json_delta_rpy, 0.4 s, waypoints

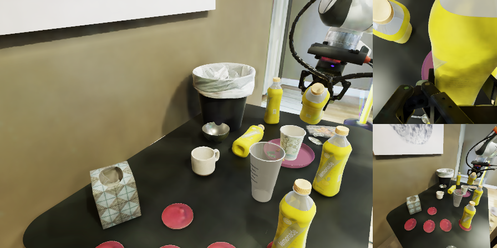R 392 -219 247, 12 24 -96, 99 7 14, 61. Camera 219 573 564, 61 -65 -46, -75 -66 -5

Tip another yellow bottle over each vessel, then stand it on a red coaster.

{"arm": {"position": {"x": 60.8, "y": 22.6, "z": 6.1}, "rotation": {"roll": -14.4, "pitch": 3.5, "yaw": -3.4}, "grip": 0.24}}
